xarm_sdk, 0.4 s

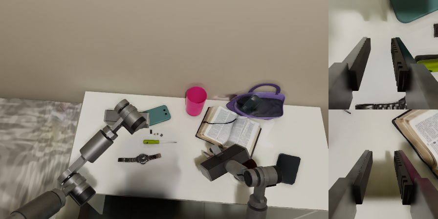R 441 -173 111, 53 28 -80, 53 -84 6, 21. L 541 145 78, 22 1 -98, 0 -100 -1, 19. Camera 29 -11 1217, 47 2 -88, 7 -100 2
right.set_servo_cartesian([441.4, -173.5, 111.4, 175.6, -36.5, 35.0])
right.set_gripper_position(191)
left.set_servo_cartesian([541.4, 144.6, 78.2, -179.3, -12.5, 0.1])
left.set_gripper_position(179)

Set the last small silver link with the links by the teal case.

right.set_servo_cartesian([441.4, -173.5, 111.4, 175.5, -36.5, 35.0])
right.set_gripper_position(186)
left.set_servo_cartesian([517.9, 266.4, 71.3, -179.6, -2.0, -10.6])
left.set_gripper_position(258)
